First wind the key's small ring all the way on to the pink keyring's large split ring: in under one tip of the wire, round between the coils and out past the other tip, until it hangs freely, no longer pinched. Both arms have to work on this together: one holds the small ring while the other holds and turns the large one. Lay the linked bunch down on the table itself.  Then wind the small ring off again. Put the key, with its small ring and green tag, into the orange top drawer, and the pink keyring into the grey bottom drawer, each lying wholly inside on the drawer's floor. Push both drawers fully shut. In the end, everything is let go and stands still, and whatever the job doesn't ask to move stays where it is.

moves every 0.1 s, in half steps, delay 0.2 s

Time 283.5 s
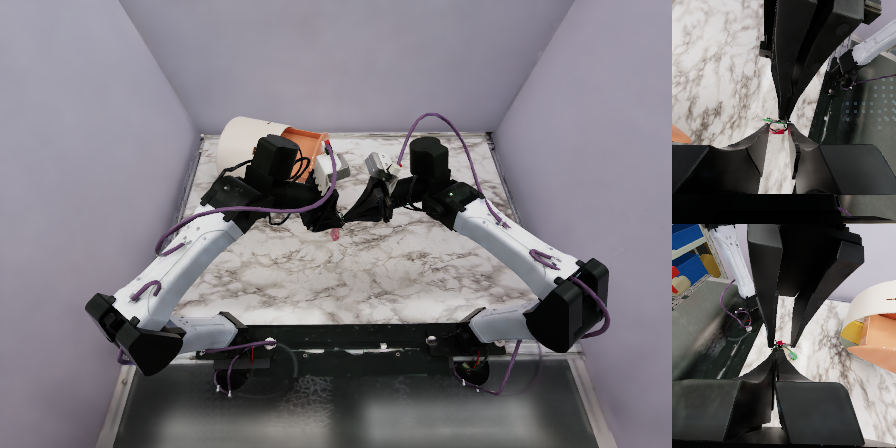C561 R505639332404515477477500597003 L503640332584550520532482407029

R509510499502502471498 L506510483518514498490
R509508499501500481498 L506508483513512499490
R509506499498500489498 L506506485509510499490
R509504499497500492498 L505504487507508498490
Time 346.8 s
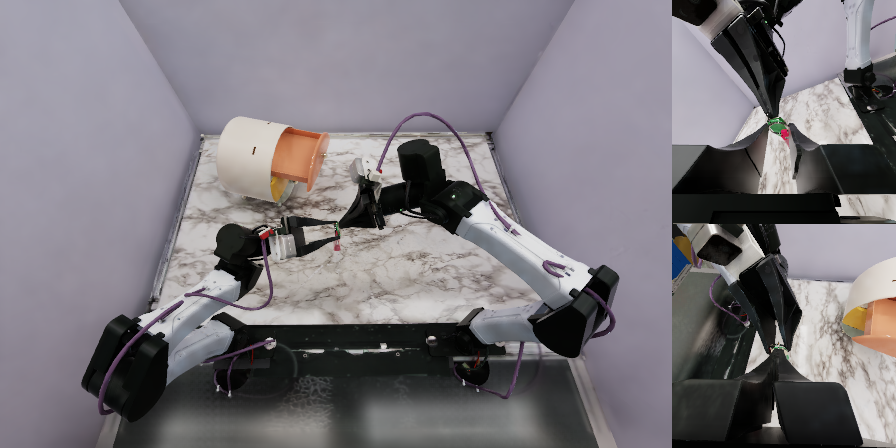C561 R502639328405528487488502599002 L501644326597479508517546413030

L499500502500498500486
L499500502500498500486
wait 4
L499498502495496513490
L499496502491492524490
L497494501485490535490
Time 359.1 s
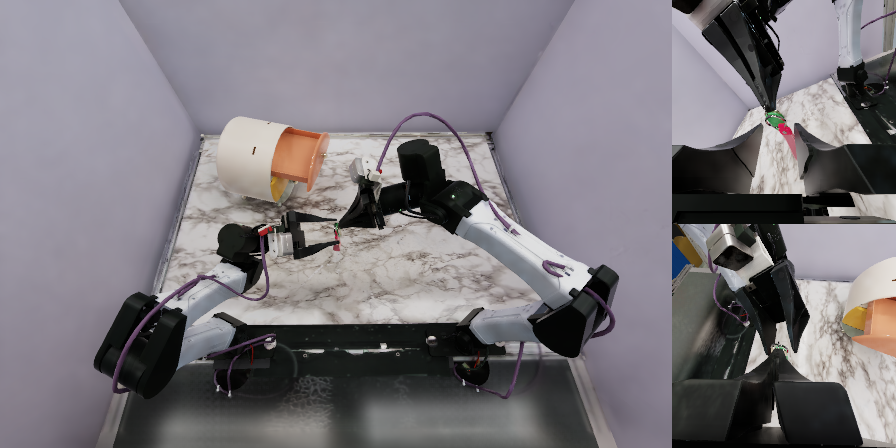C561 R502639328405528488488502599002 L500647326598479501511546412045

L503482497
L503486499
L503494499
L503498499497502501493
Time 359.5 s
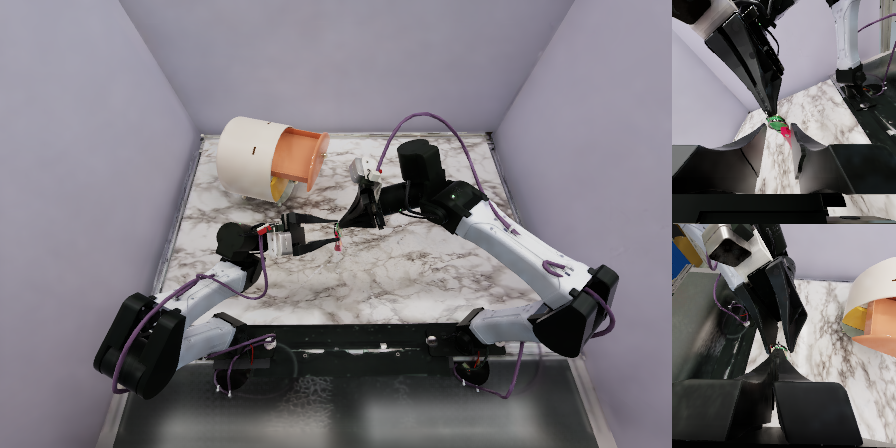C561 R502639328405528488488502599002 L500645326598479499510547412037

L502502501497500501493
L500504500497500501495
hold
hold
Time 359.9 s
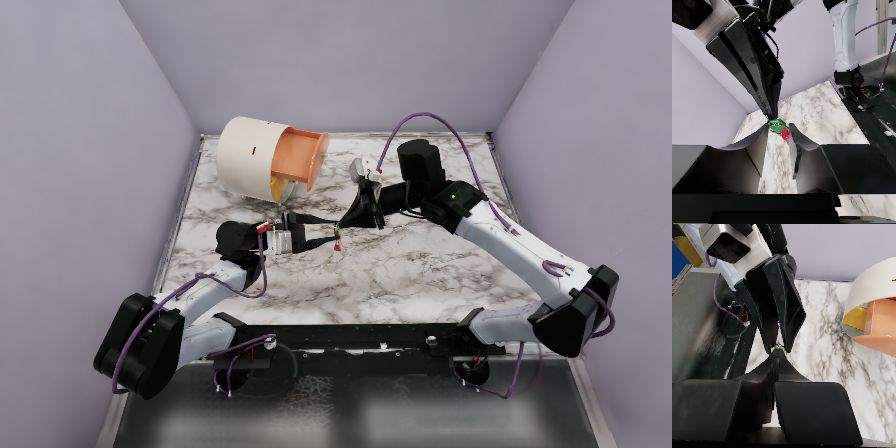C561 R502639328405528488488502599002 L501644326598479498508547412031

hold
L499504502500500500485
L499502502500500500485
L499502502500500500486
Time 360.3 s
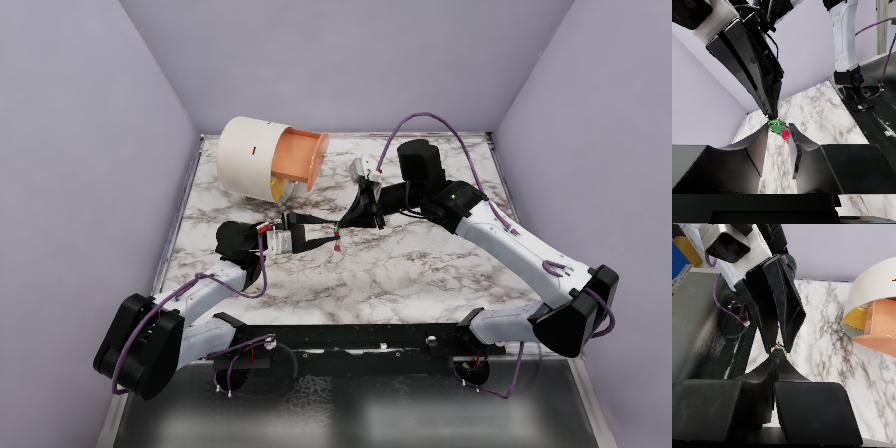C561 R502639328405528488488502599002 L501644326598479498508547412031

L499502502500500500486
L499502502500500500486
hold
hold
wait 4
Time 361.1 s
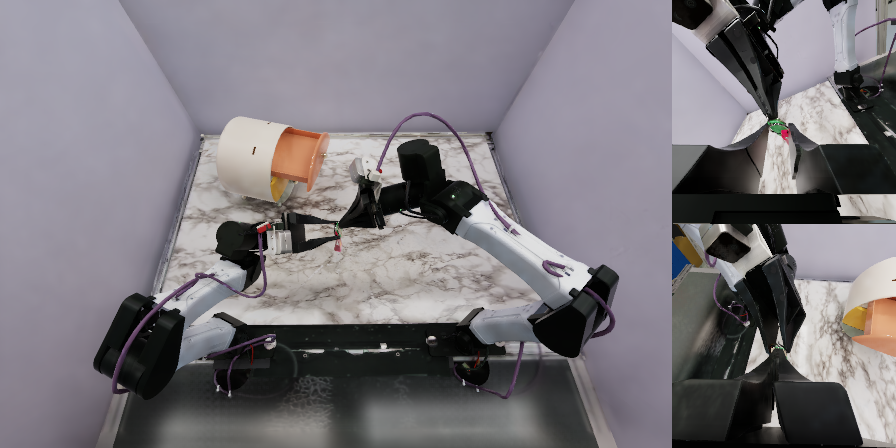C561 R502639328405528488488502599002 L501644326598479498508547412030

L500500500495492513490
L500498500491482529490
L500494500487474540490
L500496504485468546490
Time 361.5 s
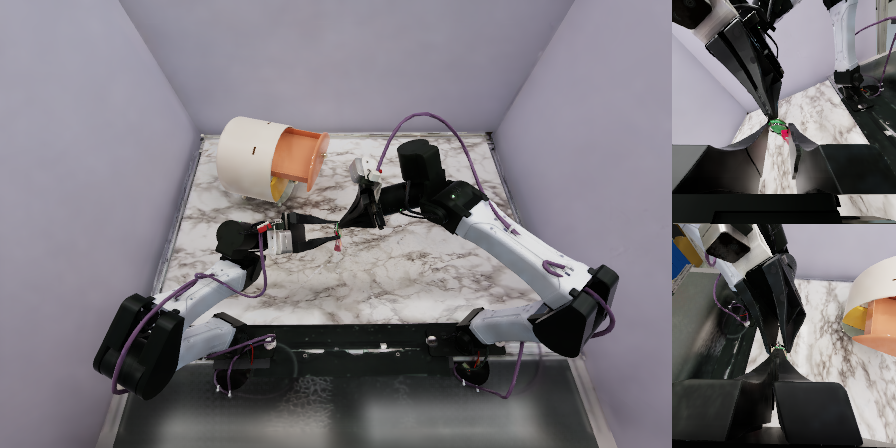C561 R503639328405528487488502599002 L501644326598481499508546412030

R497502503 L502510511483468545490
R496508505 L499520515484468543490
R494510504 L494522511488474538490
R495508502 L493520506489476534490
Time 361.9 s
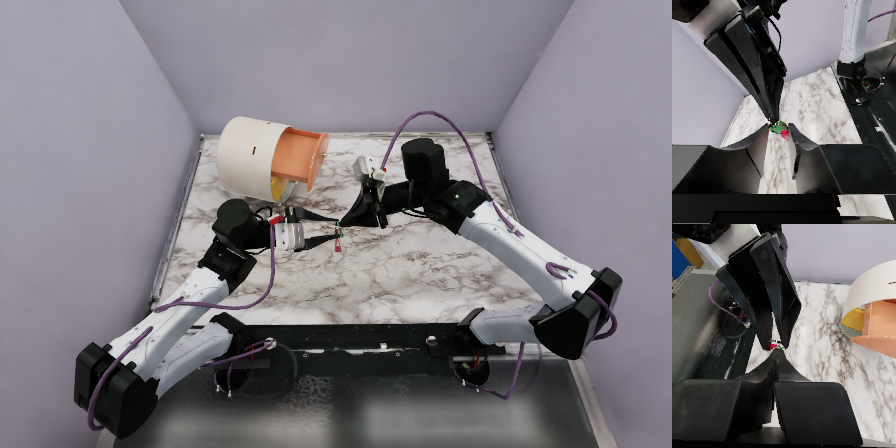C561 R503638328404526488488502599002 L501640325599498510510541409030

R494506500 L492518505489478528490
R496504499 L492514503486478525490
L492508503484478520490
R498496499 L495504502482480519490
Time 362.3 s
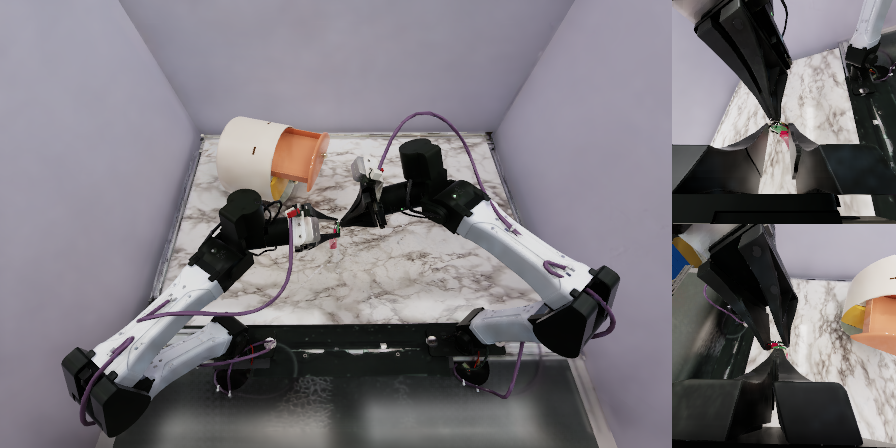C561 R503639329405528488489503599002 L501641326597513520514537408030

R500496500 L494504504477482521490
R500496500 L493502506470484523490
R500496500 L493502506465484525490
R500496500 L494502504463486524490
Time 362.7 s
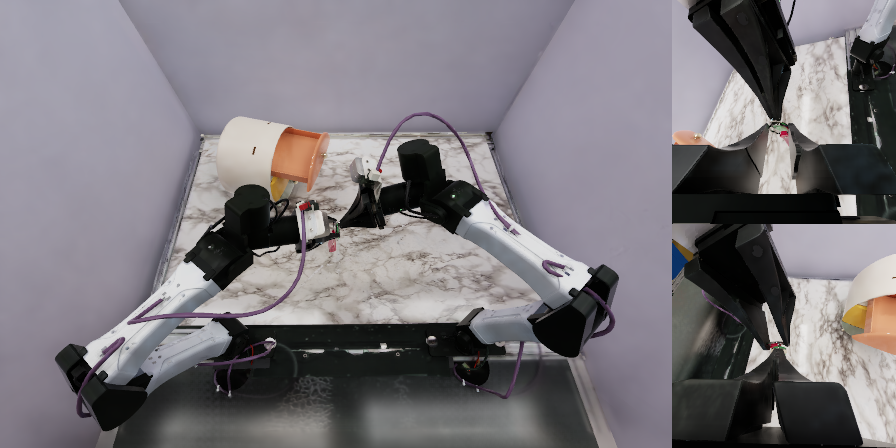C561 R503640329405528488489503599002 L501641326593524526519529406030

R501496498 L494502500474488518490
R501496496 L495502496485494511490
R501496496 L494502493494496504490
R501496496 L495500496
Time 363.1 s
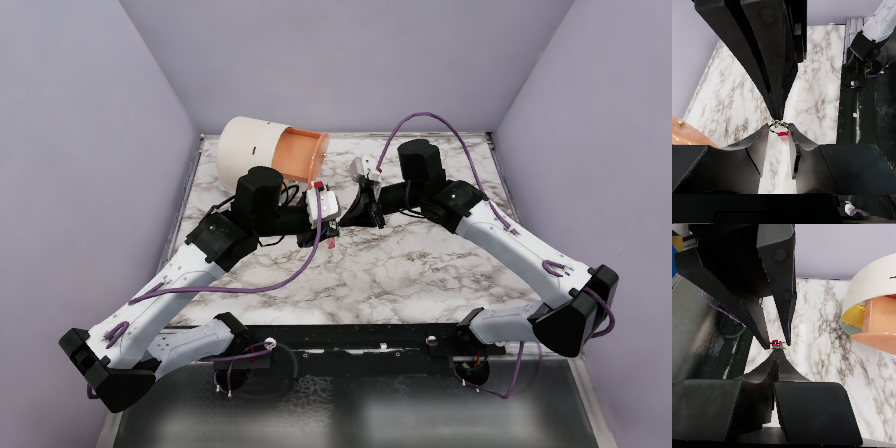C561 R503640329405528489489502599002 L501641327588538527522516404030

R501496498 L499494497
R501496498 L499492497
L500490500
L500490500
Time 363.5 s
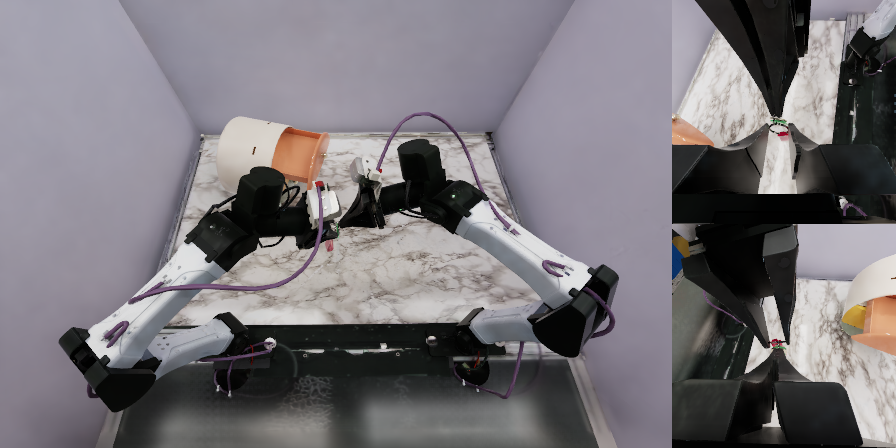C561 R503640329405528488488503599002 L500643327587541526523513404030

L500488500
L500490500
L500492500
L500494500
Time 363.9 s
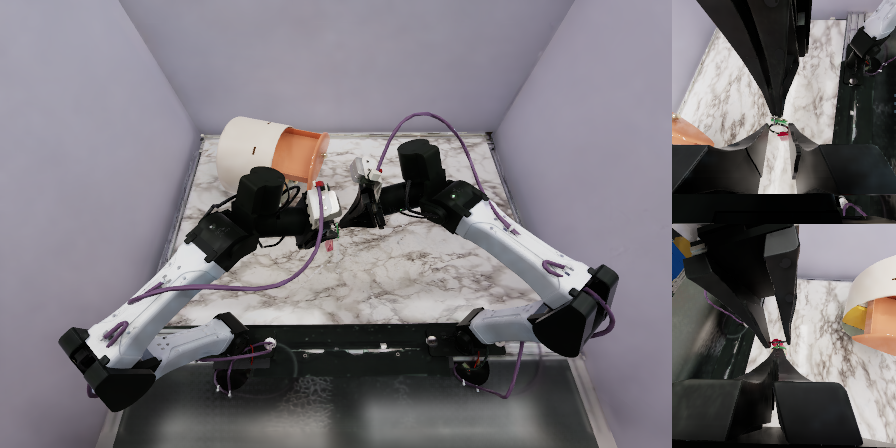C561 R503639329405528488488503599002 L500642327587541527523513404030

L500496500
L500496500
L500496500488494498490
L499496502475488497490
L500498504461482496490
L499504508453478495490
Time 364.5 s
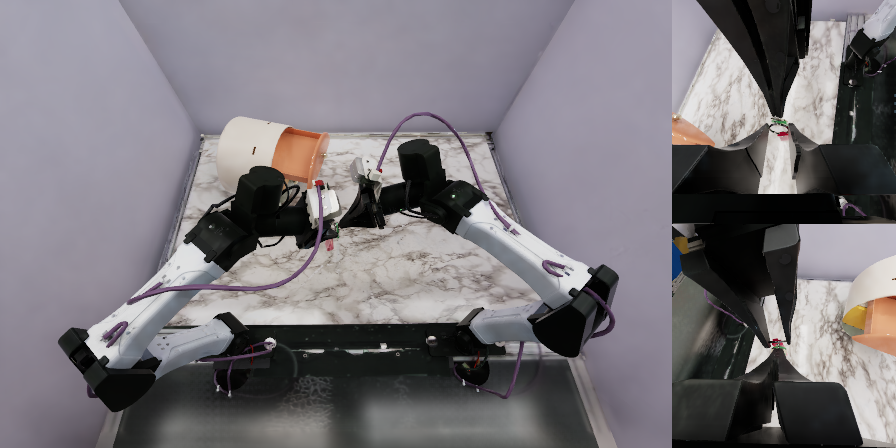C561 R503639329405527488488502599002 L500641326587541527524512404030

L499510508448476495490
L497512507446474495490
L497510507445476492490
L497510507443476491490
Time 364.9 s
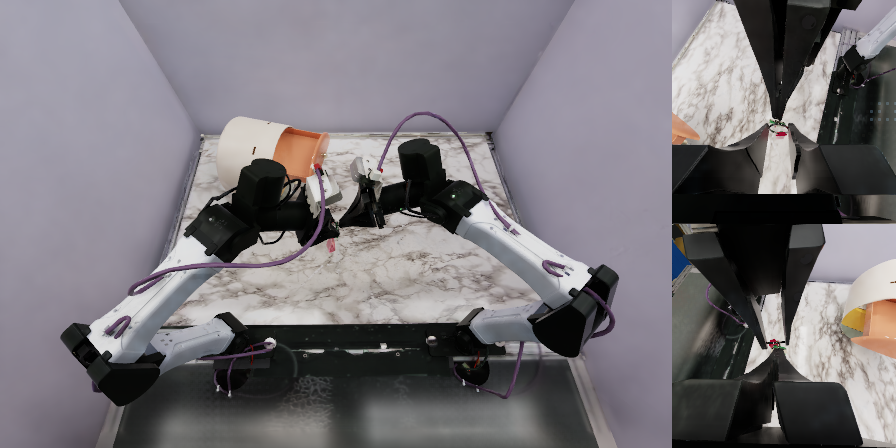C561 R502639329404527487487502599002 L501640327586544527533494406030

L498508506444478489490
L499508504442480489490
L500506500443482487490
L500504500443482487490
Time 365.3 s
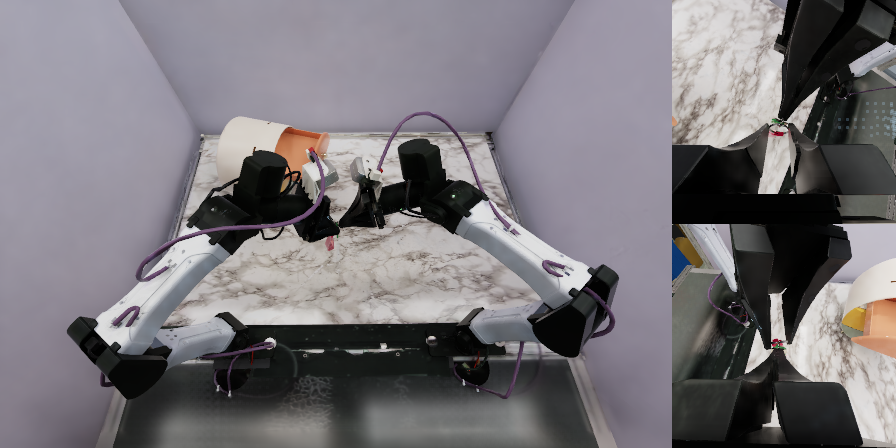C561 R502639329405527487487502599002 L500641328584547527543471415030

L501504498451484482490
L501502498460488476490
L501504496466492472490
R501504498 L501508496469494469490
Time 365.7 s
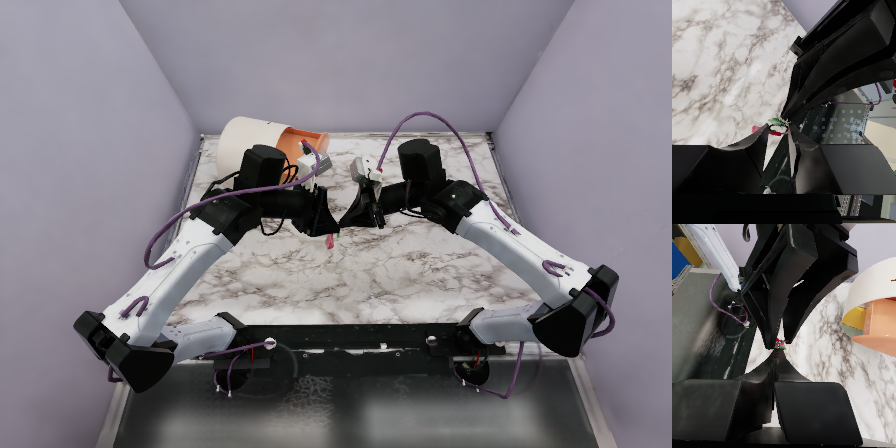C561 R503639329405527488488502599002 L500641329584548525549451428030

L502506494483498461490
L505502493494502453490
L507502494504504446490
L508494497509506442490
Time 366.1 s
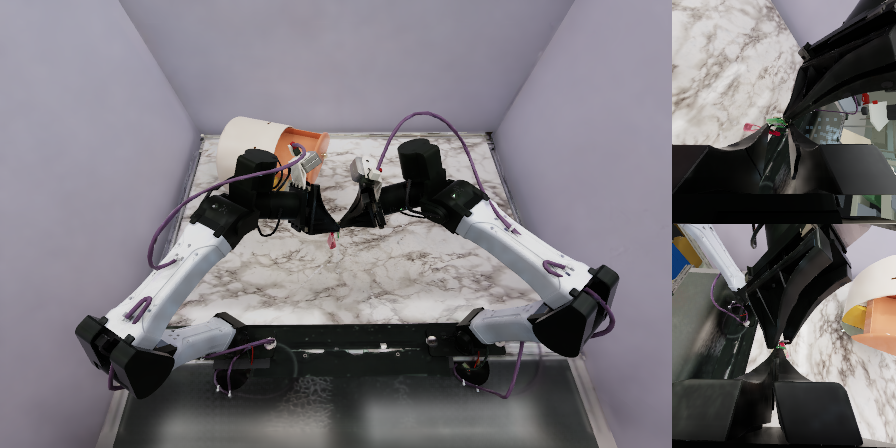C561 R503639329405528488488503599002 L500642329589539524545436438030

L507492498508506456490
L504488500507506471490
L504488500506504485490
L503490499506504489490
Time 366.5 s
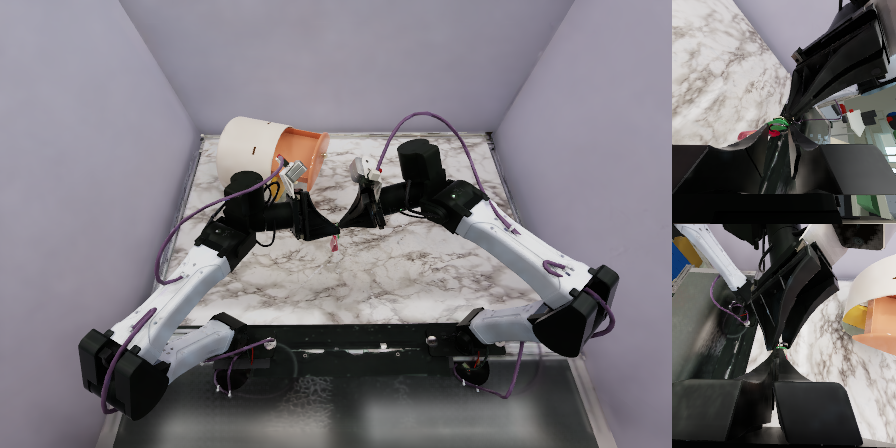C561 R503639329405528488488503599002 L500644329595518525530428437030

L501500496502504494490
L499508497
L500508496
L500508496
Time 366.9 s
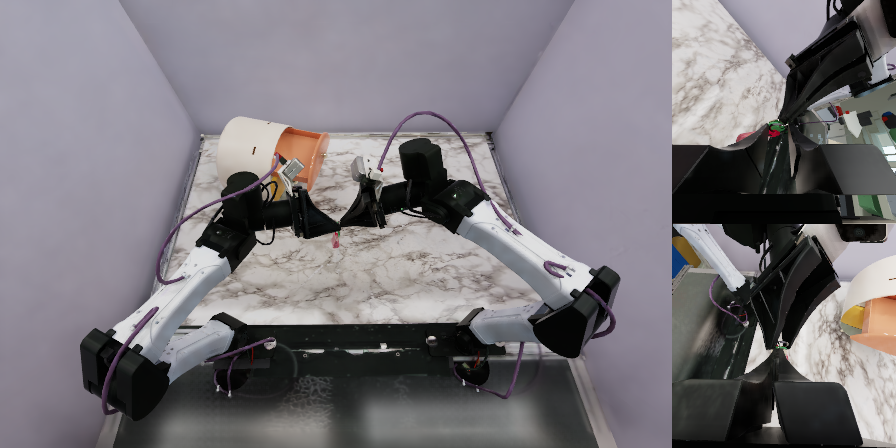C561 R503639329405528489489502599002 L501641330596513525527428435030

L500508496
L500508496
L499506497
L499504497
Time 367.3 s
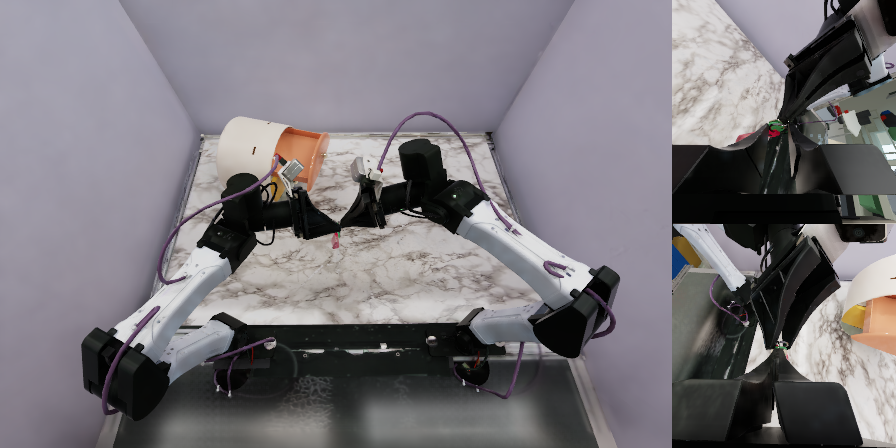C561 R503639329405528488489502599002 L501642329596512524525428435030

L500504500
L499504502
L499504502
L499504502499498502514
L499504502
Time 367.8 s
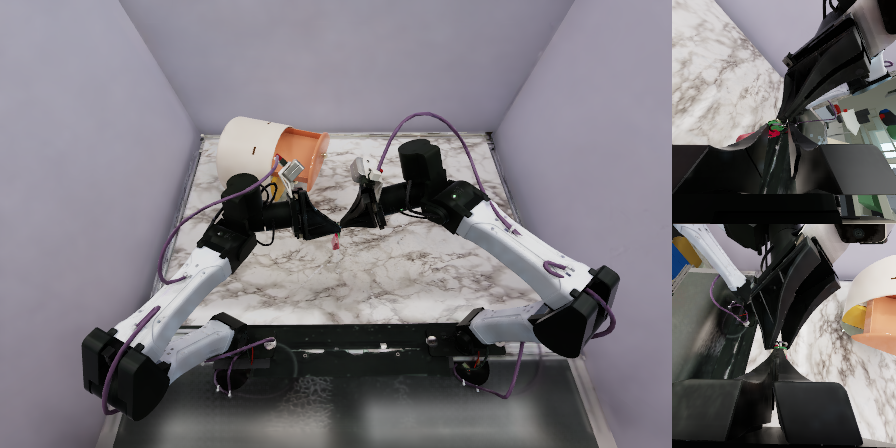C561 R503639329405528488488502599002 L501642329597511523524428435030

L499504502
L499504502499498502489
L499504502500498500488
L499502502500498500491
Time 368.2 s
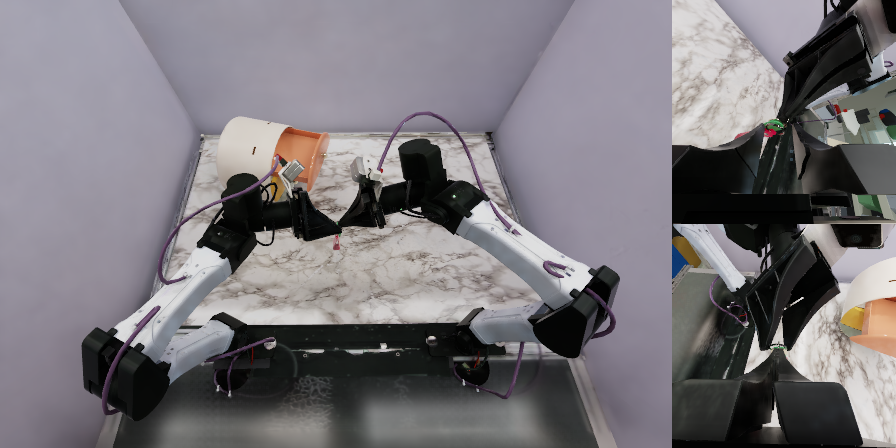C561 R503639329404527488488501599002 L501642329597512523524428435041

hold
hold
hold
L499500502500498500509
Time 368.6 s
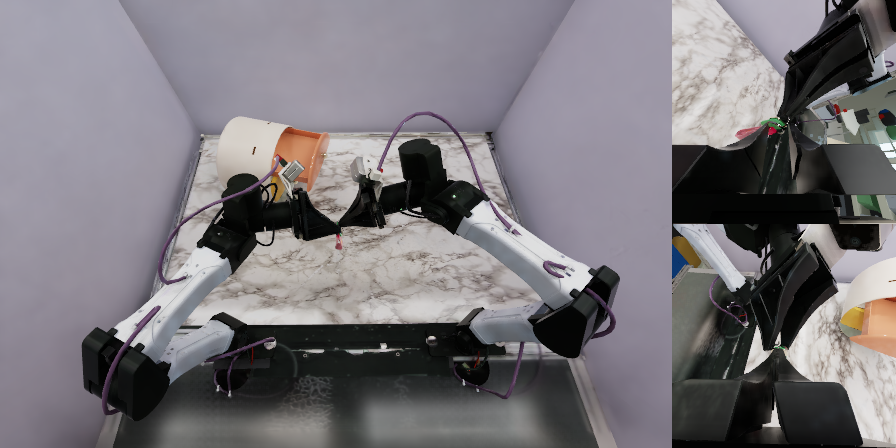C561 R503639329404527488488501599002 L501642329596512523525428435031

L497500501500500500509
L492500499507500498515
L488500498513500499509
L485498494528500500514
L487494495542500501509
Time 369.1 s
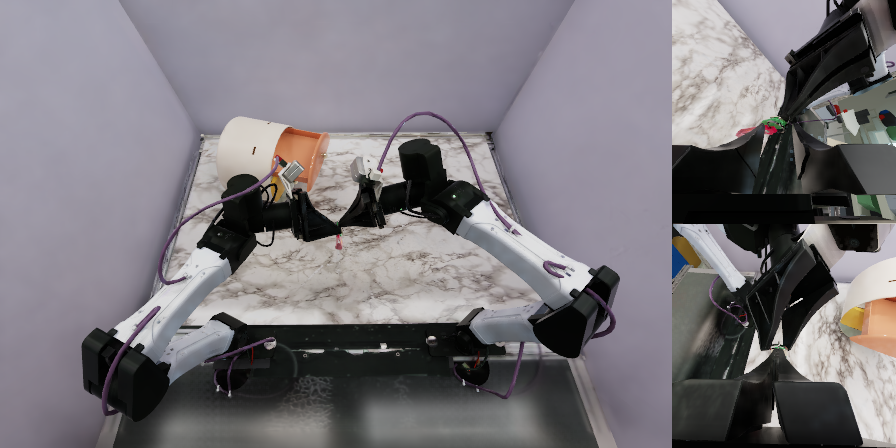C561 R503639329404527488488501599002 L500643329596512524525428436045

L493492495553502501506
L496494500558504500500
L500494504559504501500
L502494505559504501500
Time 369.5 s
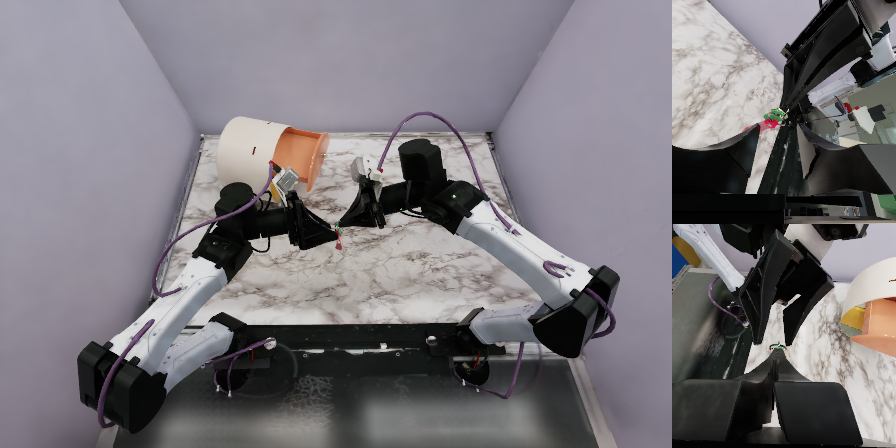C561 R503639329405527488488502599002 L498643327596509526525438426056

L503492503562502500500
L504490500563502498500
L504490500565502499500
L506488500565500499500
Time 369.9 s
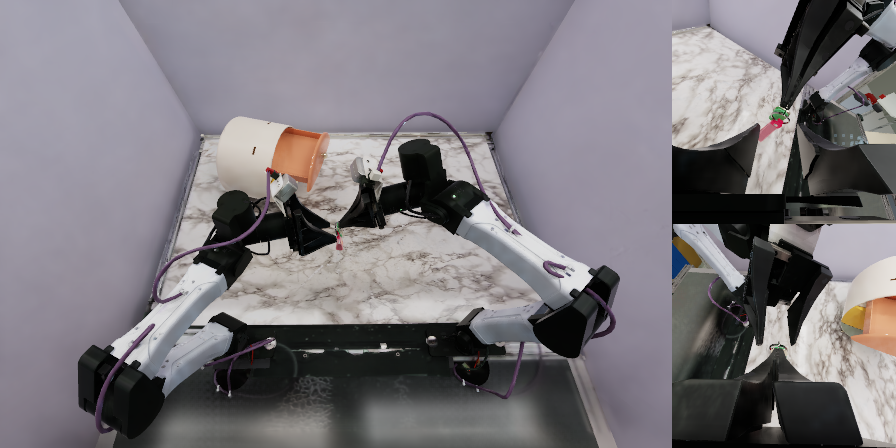C561 R503639329405528488488502599002 L498645327597504526525458413056

L506486502565500499500
L506486502563498498500
L503486503563496498500
L503488503563496498500
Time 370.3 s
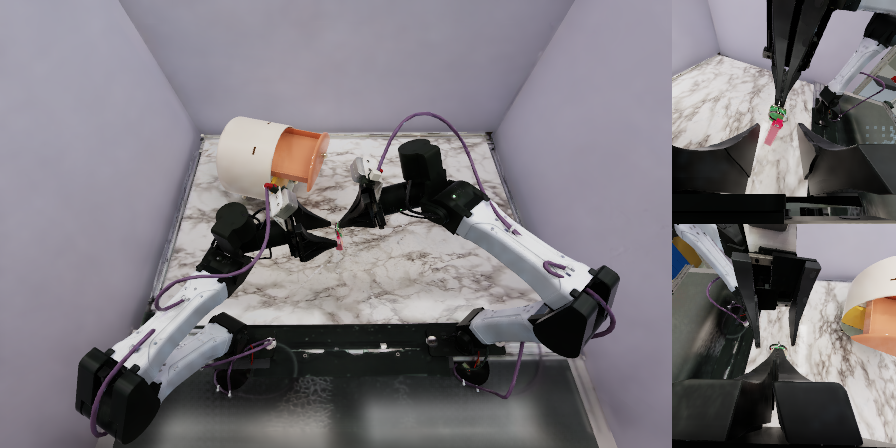C561 R503639329405528488488502599002 L498645326597497524523482404056

L504486501563494498500
L503486503563494498500
L504486501563492498500
L503486503563490496500
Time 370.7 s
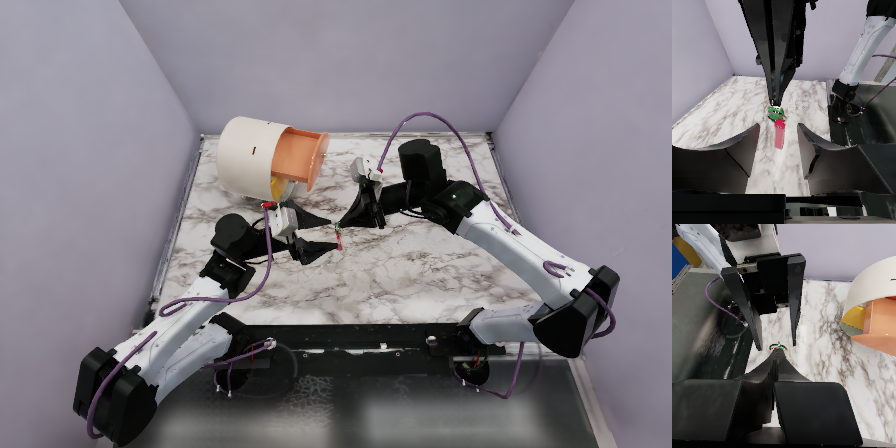C561 R503639329405528488488502599002 L499646325597491523524507403056

L503486503562490496500
L503484503562488496500
L500482506546490496500
L502482507531492497500
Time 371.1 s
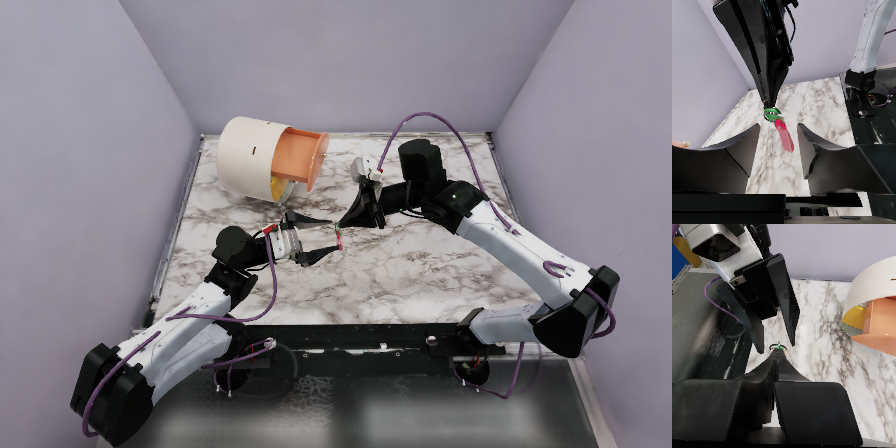C561 R503639329405528488488502599002 L499647325596484522526532409056

L499486508518494498500
L501492509510496497500
L502496507504496500500
L502498507
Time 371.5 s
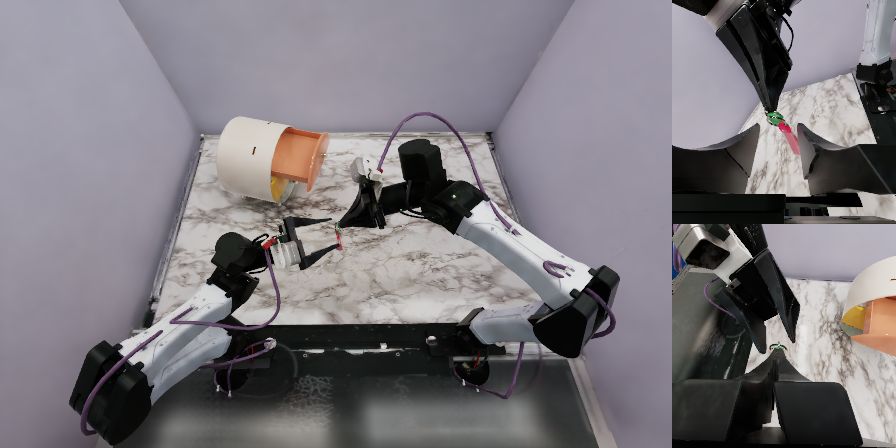C561 R503639329405528488488502599002 L499645325596480521528545415056

L502502505
L502502505
L503502503
hold
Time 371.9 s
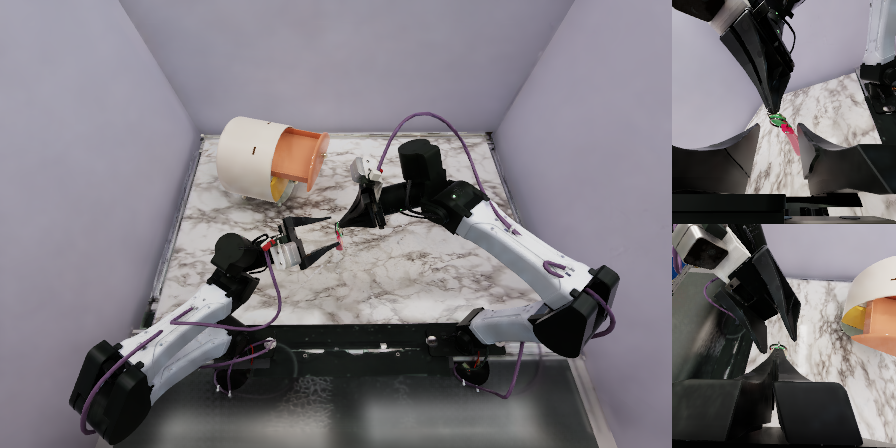C561 R503639329405528488488502599002 L499644325595479522530547417056

hold
hold
hold
L502500501500512500500
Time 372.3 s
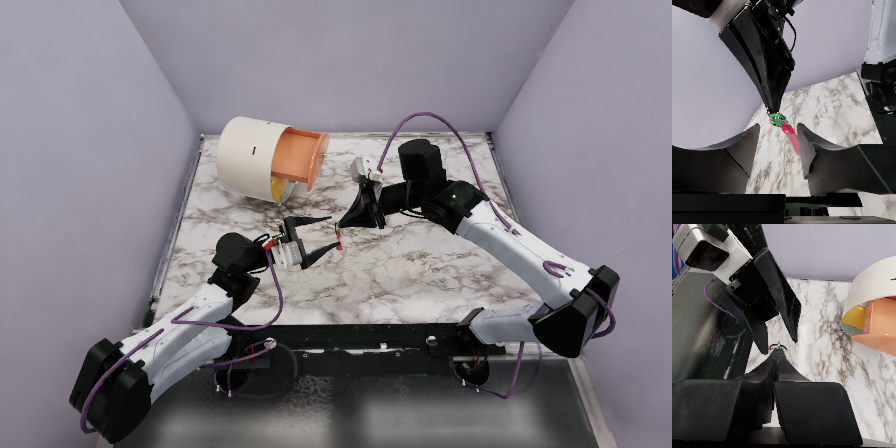C561 R503639329405528488488502599002 L499645326595479523530547417056

L504498501500524500500
L506496502503536499500
L504482495504542495500
L506468483509536493500
L508454473514528492500
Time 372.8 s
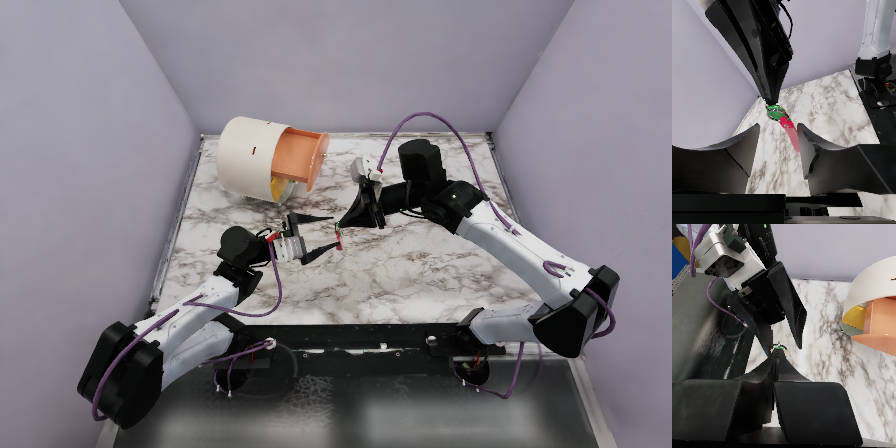C561 R503639329405528488488502599002 L500650328597483517523543413056

L506456472515518493490
L503466482510510495490
L500476489506506496483
L501480492503506497490
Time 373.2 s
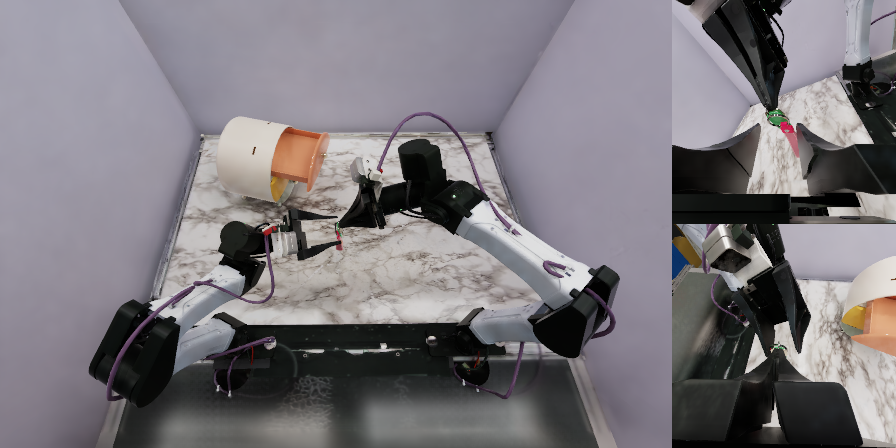C561 R503639329405528488488502599002 L501647327598480506515545412050

L501480492503506497493
L501482492503506499500
L500484494
L500490496
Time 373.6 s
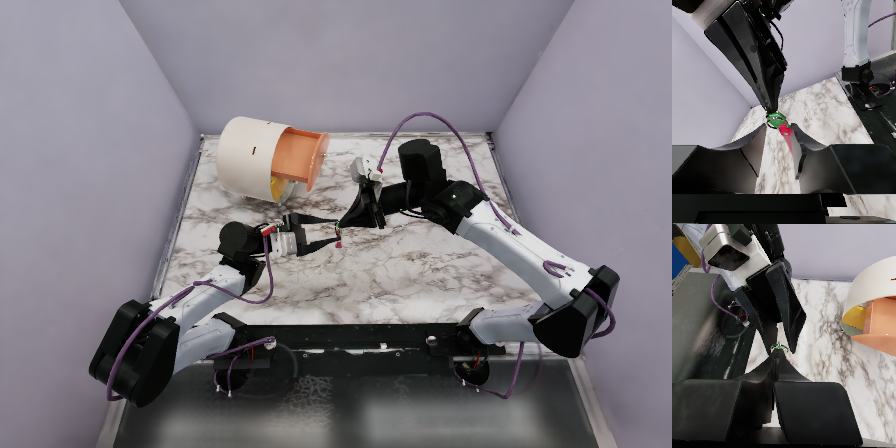C561 R503639329405528488488502599002 L501646327598479505514546412037

L499496497500502500492
L499498497500500500492
L498498499501498498495
hold
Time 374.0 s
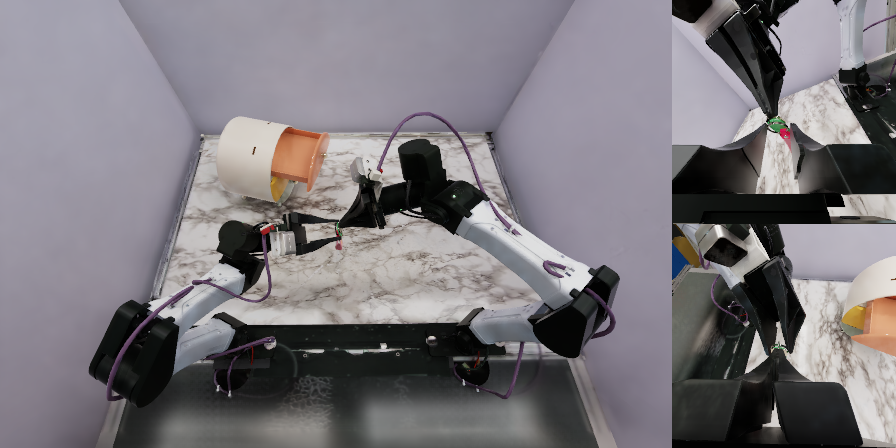C561 R503639329405528488488502599002 L501645326598479503512546412033

hold
hold
L499500502500498500485
L499500502500498500485
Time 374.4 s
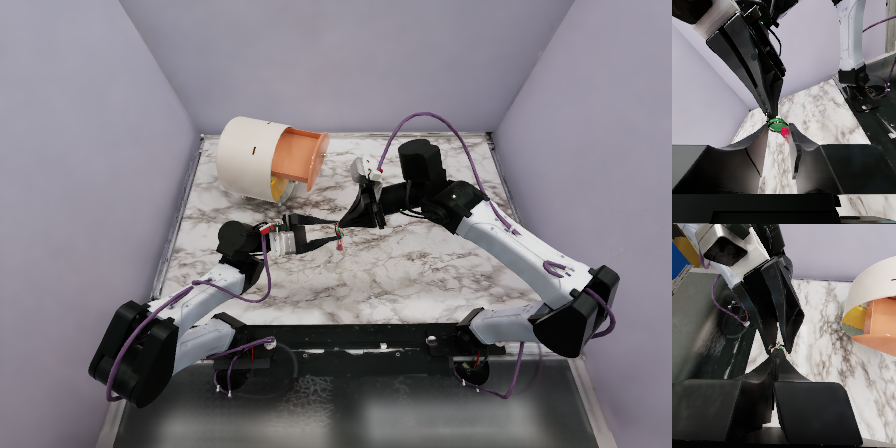C561 R503639328405528488488502599002 L501645326598479502512546412031

L499502502500498500486
hold
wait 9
L499500502494494515490
L497498501489490528490
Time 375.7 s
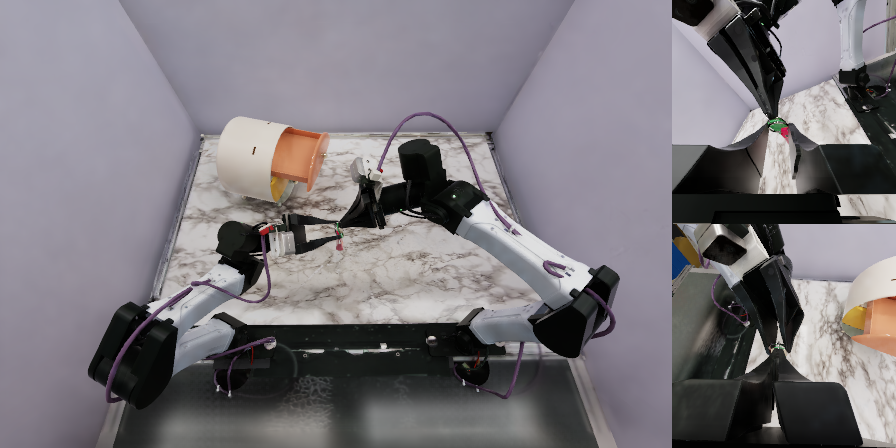C561 R503639328405527488488502599002 L501644326598479503512546412030

L497496497484488541490
L499502502479486550490
R504504501 L500512506473482554490
R504506501 L499512504472480556490
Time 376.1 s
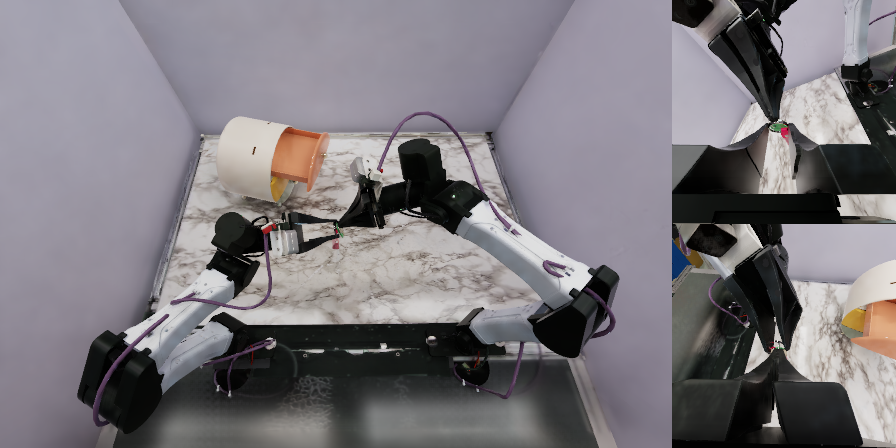C561 R502639328404527487487501599002 L501642326599489509513545412030

R501504498 L497512501469480548490
R500504496 L495510496465480542490
R501504496 L496510500461484534490
R501504498 L495508502458488531490
